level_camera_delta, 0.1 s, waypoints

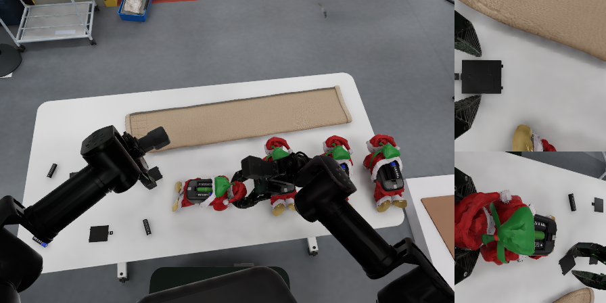R 29 862 248, -64 77 -5, -8 0 100, 47. L -242 916 322, 11 99 7, 50 0 -87, 55. Camera 922, 1 91 41, 100 -1 0

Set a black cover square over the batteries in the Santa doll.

R500500500500500500455 L501500499500501499481
